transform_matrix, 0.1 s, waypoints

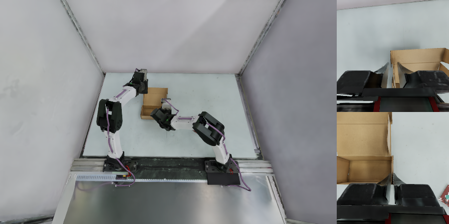R 346 31 57, 86 -4 -51, -4 -100 1, 8. L 508 196 111, 71 -5 -71, -7 -100 -1, 27. Camera -179 2 985, 50 2 -87, 1 -100 -1
right matrix: 0.509 -0.040 0.860 0.346 -0.009 -0.999 -0.042 0.031 0.861 0.014 -0.509 0.057; gripper: 0.008
left matrix: 0.703 -0.074 0.707 0.508 -0.060 -0.997 -0.045 0.196 0.708 -0.011 -0.706 0.111; gripper: 0.027

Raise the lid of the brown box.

right matrix: 0.509 -0.041 0.860 0.346 -0.011 -0.999 -0.041 0.031 0.861 0.011 -0.509 0.056; gripper: 0.000
left matrix: 0.748 -0.124 0.652 0.504 0.115 -0.943 -0.311 0.225 0.654 0.308 -0.691 0.146; gripper: 0.000
